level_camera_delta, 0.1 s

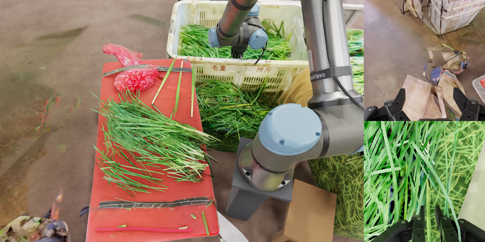R 269 911 945, 0 100 -1, 19 -1 -98, 21. L -322 266 -338, -47 87 14, 29 1 96, 87. Camera 1120, 0 83 56, 100 -1 0

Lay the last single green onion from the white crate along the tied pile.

R493516500500500500499 L500500500500500500501
